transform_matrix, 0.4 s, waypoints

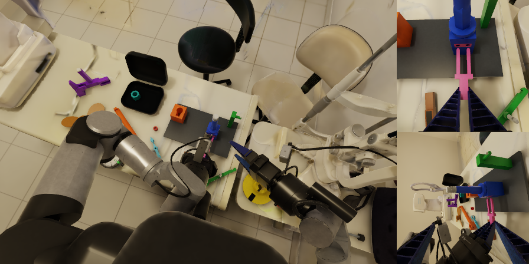R 347 -63 173, 53 79 -32, -7 -34 -94, 102. L 329 31 48, 64 -3 -77, -4 -100 0, 14. Camera 163 0 786, 32 10 -94, 31 -95 0
right matrix: 0.845 -0.069 0.530 0.347 -0.520 -0.336 0.785 -0.063 0.124 -0.939 -0.320 0.173; gripper: 0.102
left matrix: 0.764 -0.041 0.643 0.329 -0.030 -0.999 -0.028 0.031 0.644 0.002 -0.765 0.048; gripper: 0.014

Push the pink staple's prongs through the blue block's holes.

right matrix: 0.845 -0.070 0.531 0.347 -0.521 -0.335 0.785 -0.063 0.123 -0.940 -0.319 0.173; gripper: 0.103
left matrix: 0.764 -0.042 0.644 0.335 -0.029 -0.999 -0.030 0.031 0.645 0.004 -0.765 0.048; gripper: 0.000
